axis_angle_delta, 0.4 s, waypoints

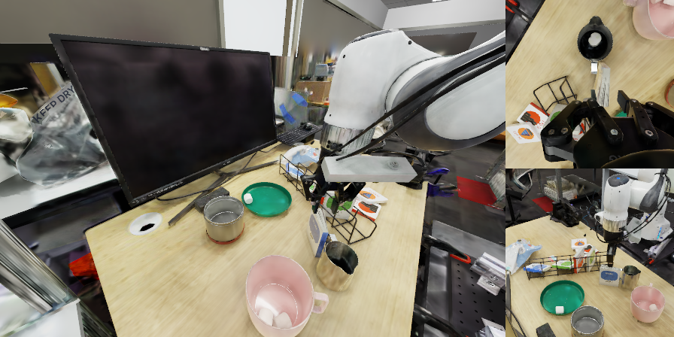R 446 152 138, -1 -1 -100, 76 65 -1, 43. Camera 356 515 444, 58 -63 -51, -73 -68 1

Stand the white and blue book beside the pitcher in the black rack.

position: -0.1 0.2 -4.9; rotation: -0.03 -0.58 -0.82 1.3; gripper: 4.2
